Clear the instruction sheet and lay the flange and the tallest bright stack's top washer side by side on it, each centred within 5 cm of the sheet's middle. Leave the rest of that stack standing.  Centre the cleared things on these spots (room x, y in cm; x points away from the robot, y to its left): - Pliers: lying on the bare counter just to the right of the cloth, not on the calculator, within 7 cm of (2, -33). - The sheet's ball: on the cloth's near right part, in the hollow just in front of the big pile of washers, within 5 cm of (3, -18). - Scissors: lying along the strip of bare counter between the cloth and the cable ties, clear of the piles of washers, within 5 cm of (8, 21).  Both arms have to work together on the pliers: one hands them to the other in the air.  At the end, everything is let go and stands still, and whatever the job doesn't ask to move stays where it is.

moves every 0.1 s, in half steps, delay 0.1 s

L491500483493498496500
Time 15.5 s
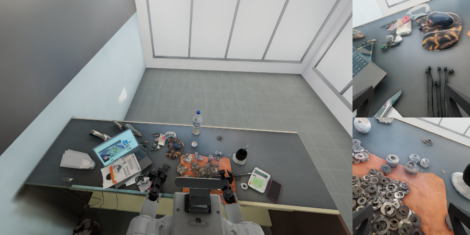C547 R584787377504539592596473507089e589788221 L464786383506537593594530482089e439786228

R496502499 L489500466487496493500
R496500499 L480500444479494487500
R496500499 L480502432474492483500
R496502499 L486502452483494489500
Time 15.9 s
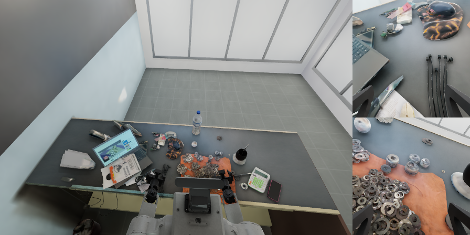C547 R584787377504539592596473507089e589788221 L460786376505547588596522482089e440785224

R496502499 L486502452484494490500
L483502443479494487500
L480502452482494490500
L490500459486496489500
